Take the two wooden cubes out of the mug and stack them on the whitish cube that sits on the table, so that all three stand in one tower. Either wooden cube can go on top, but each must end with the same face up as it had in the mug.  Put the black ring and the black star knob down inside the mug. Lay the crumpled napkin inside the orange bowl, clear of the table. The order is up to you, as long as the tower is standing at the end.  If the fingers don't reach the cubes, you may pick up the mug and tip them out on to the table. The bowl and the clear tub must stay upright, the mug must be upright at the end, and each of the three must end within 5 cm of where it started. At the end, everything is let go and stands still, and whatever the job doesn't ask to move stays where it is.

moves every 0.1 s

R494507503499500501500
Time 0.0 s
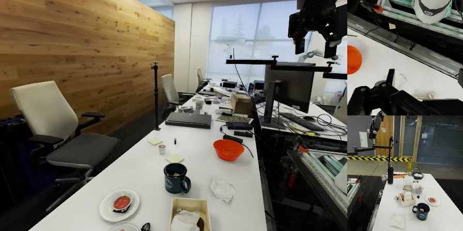C520 R589503366531594512507510401088e685443347

R488514506498501501500
R476528512496501502500
R466540518494502503500
R455553524492503504500
R449562527491503504500
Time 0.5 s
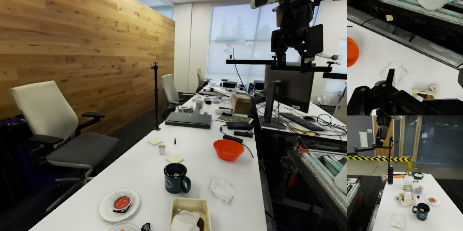C520 R579514371527596508505507400088e678440349

R445567529492503505500
R443568529493503505500
R442568528495503505500
R441568528496503505500
R440568528497503505500
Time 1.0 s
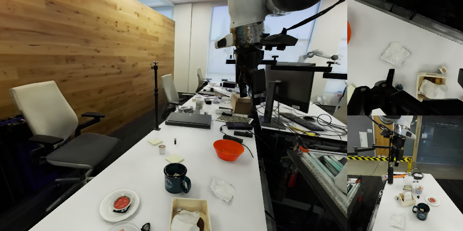C520 R558540381520598502500502400088e656435354

R440567529498503505500
R438566530498503505500
R436565531498503505500
R435566532498503505500
R434567533498503505500
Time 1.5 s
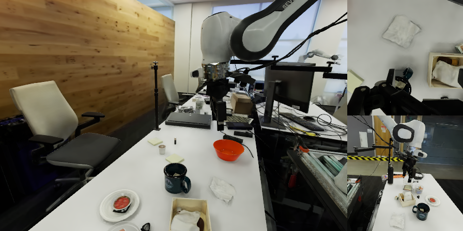C520 R538564391512599501496501400088e629438362

R434568534498503505500
R433569534499503506500
R433570534499503506500
R434570534499503506500
R439564531499502505500
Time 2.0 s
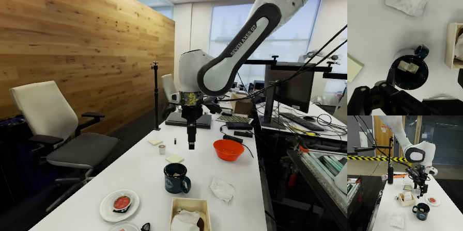C520 R519586401505600500491501400088e605449370

R444558529500502505500
R454545523500501504500
R463534518499501503500
R474519511
R482509507
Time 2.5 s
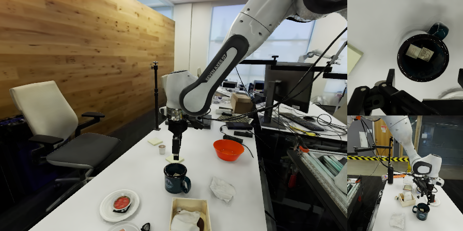C520 R505603408502600501489501401088e590464375

R489502504
R493500502
R495500501
R496501501
R498501501
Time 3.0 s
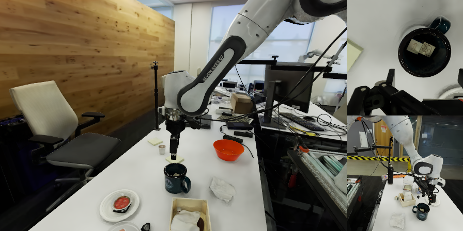C520 R502603409500600500489500401088e589465376

hold
hold
hold
hold
hold
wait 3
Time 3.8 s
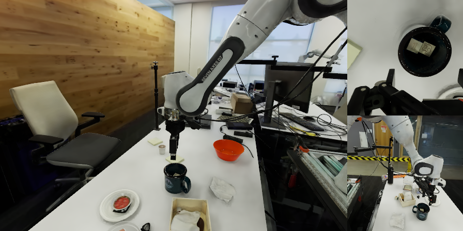C520 R502604409500600499489500401088e589466376

hold
hold
hold
R509502499501503500485
R518504499501506500485
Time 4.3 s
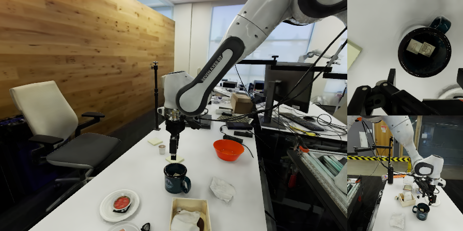C520 R502604409501600499489499401081e589465376

R536509498501512500466
R552512498501518500475
R571514497502524501477
R584513496503528502484
R592512494503530502493
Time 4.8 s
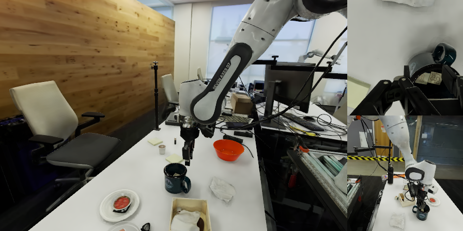C520 R521613409503600498466499406050e591463376

R596510493503531502500
R588507492503528502500
R579504493503525503500
R560500495503520503500
R546497496503516503500
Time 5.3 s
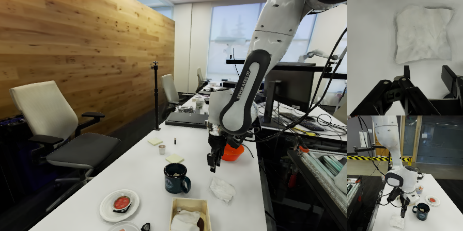C520 R549619408503600498440500420050e596458377

R527493497503511503500
R514490497502507503500
R506489497502504503500
R503489497502503503500
R503490498502503503500
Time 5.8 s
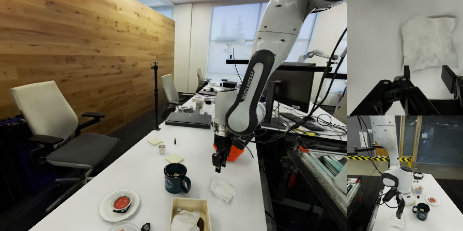C520 R553619407502600498436500423050e598456377

R503491498502503503500
R504492498502502502500
R503494499
R502497499
R500499500
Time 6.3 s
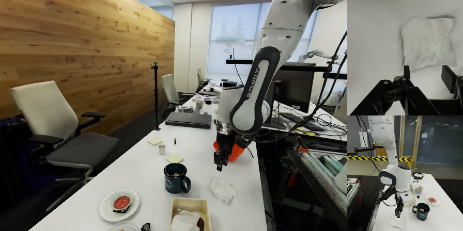C520 R555617407500600499434500425050e600454376

hold
R498502501
R498502501
R498502501
R498502501
R499502501
R499502502
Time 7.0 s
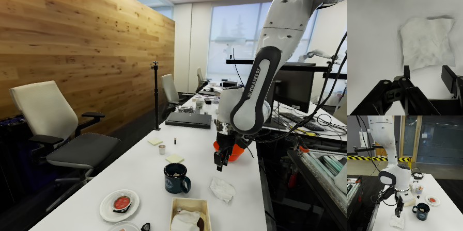C520 R554617406500600499434500425050e600454376

R499502502
R499502503
R499502502
R499502502
R500502501
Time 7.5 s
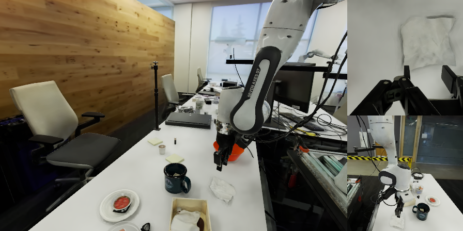C520 R554617407500600500434500425050e600454376

R500502501
R500502500
hold
hold
hold
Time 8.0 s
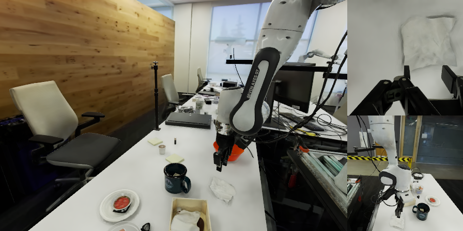C520 R554618407500600500434500425050e599455376

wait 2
R503507500
R506515501500498500500
R511529502500495500500
R515542503500493501500
R515548503500492501500
R513549503499493501500
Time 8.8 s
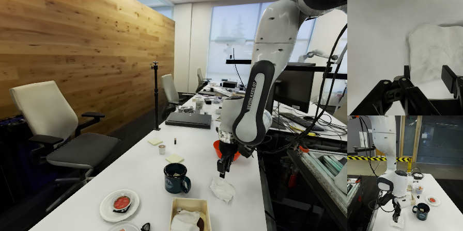C520 R559628407501600501437502422050e594462381

R507543502499494501500
R501537500499496502500
R497530499499497502500
R496525499499497502500
R496516499499497502500
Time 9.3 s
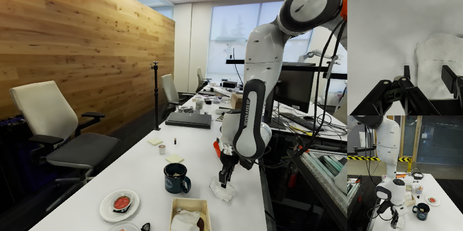C520 R561640407502600501439502420050e588472387

R497509500499498502500
R497505500
R497504499
R497504499
R498504499
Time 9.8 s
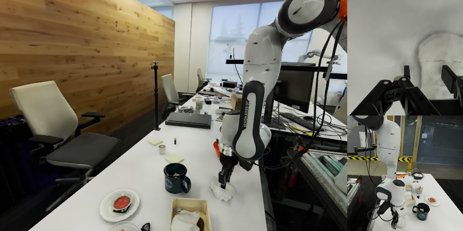C520 R561641408501600501440501420050e588473387

R498504499499498501460
R499504499499499501460
R500504499500499500460
R503504502500500500463
R505504504500500499472
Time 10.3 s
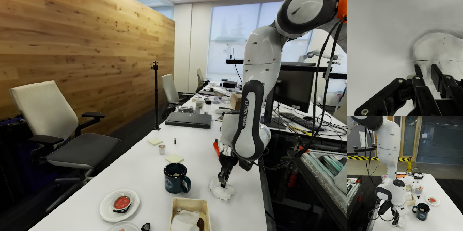C520 R559641407499600500441499419017e588473389

R506505502500500499480
R505505499500500499486
R505506498500500498489
R505506497500500498491
R504506496500500498491
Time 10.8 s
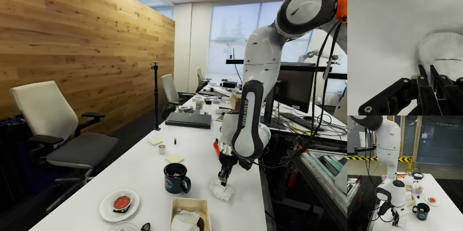C520 R560641408499600500441499419010e589473390

R504504497500500499491
R504503497
R504502497
R504502497
R504502497
R503494496
R502485495
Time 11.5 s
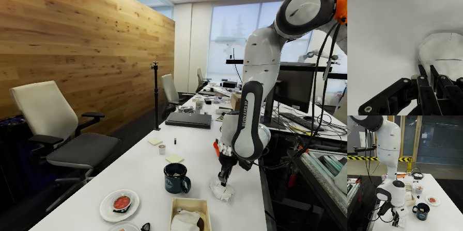C520 R560641408499600500441499419010e589473389

R501467493
R500449491
R501430492
R503414494
R509411501499502498491
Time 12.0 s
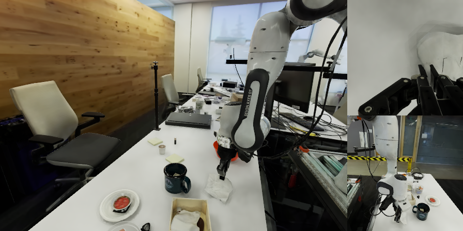C520 R556629408499600501443500418010e593464384

R514413506499503498491
R517428506499503499491
R519443504499503499491
R517461498
R515474494
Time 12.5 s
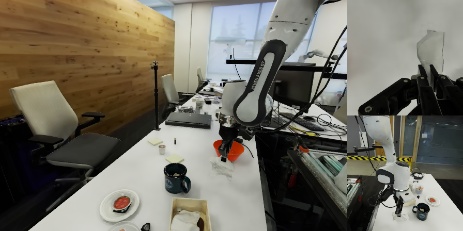C520 R558611413499600501442500419010e606450377

R512481491
R510485491
R509485492
R506484494
R502485497
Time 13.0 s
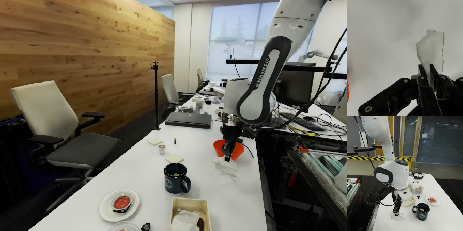C520 R561609411501600500441501419010e608448375

R499488499
R498493500
R498498501
R498502501
R499504502
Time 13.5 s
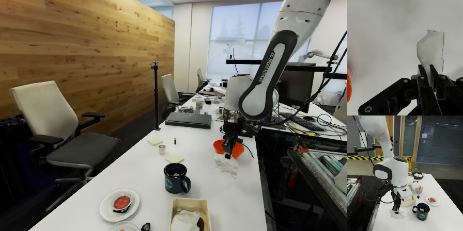C520 R561606410500600500441500420010e611446374

R499504502
R499504502
R499504502
R499504502
R499503502
R498503502
R497502502
R497501502
R497500502
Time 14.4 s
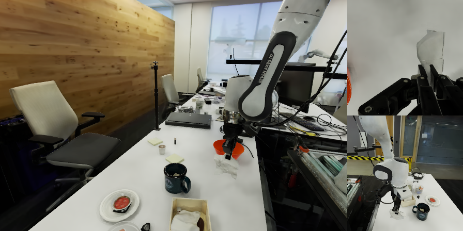C520 R561607410501600500441500420009e611447374

R497500502
R498500501
hold
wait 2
R500491500
R500483500
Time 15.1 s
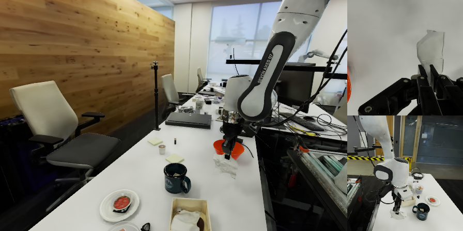C520 R561607411500600500441500419009e611447375

R506477514
R513473526
R522477544
R529483557
R533490566
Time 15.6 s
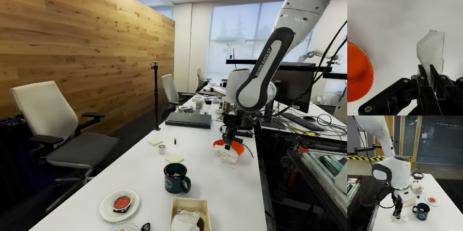C520 R565601426499600502440501420009e615445377

R534495569497498499491
R532499569497498499491
R529503568497498499491
R527505568497498499491
R526506568497498500491
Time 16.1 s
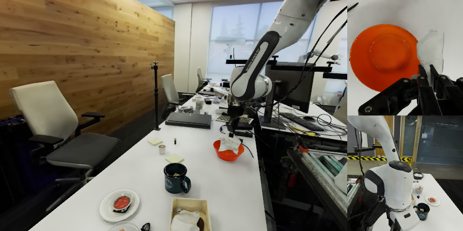C520 R578600453500600503440502420009e617448387

R524512566497499500491
R522517564497499500491
R514532547496499500491
R506545531496498500491
R499554516496498501491
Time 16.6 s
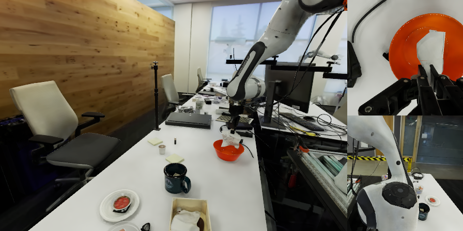C520 R587608473502600502440502420009e615457400

R495557509497498501491
R498552511
R502545514
R505536515
R505528514500500503491
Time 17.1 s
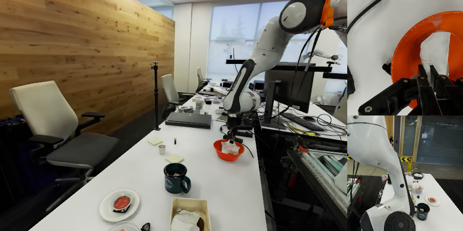C520 R589625477503600500441502420009e610468410

R502518510500500503491
R499511504499499503491
R496506501499499503491
R494503499500499503491
R494501500
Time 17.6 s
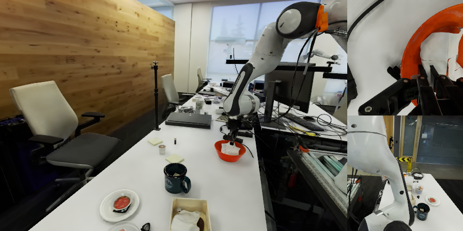C520 R590628478502600500441501420009e611472413

R495501500
R497501500
hold
hold
hold
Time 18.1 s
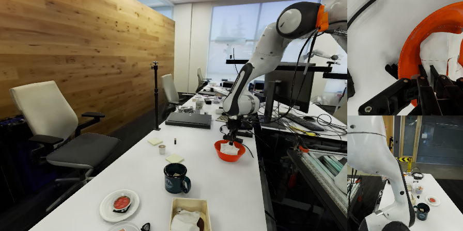C520 R589628479500600500441500419009e611472413

hold
hold
hold
R500500500500500500517
R500500500500500500517
R500500500500500500516
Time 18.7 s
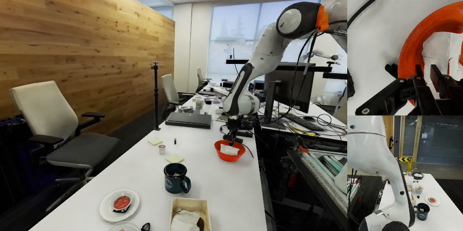C520 R589628479500600500441500419022e611472413

R500500499500500500508
hold
hold
hold
hold
